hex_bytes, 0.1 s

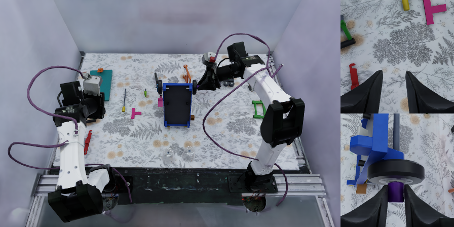R 120 722 560, -91 41 3, 2 -1 100, 17. L -291 735 450, 12 71 69, 99 0 -17, 25. Camera 937, -1 86 50, 100 1 0

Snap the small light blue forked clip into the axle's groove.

7EF854807800800800FFF800800800800800800BAB
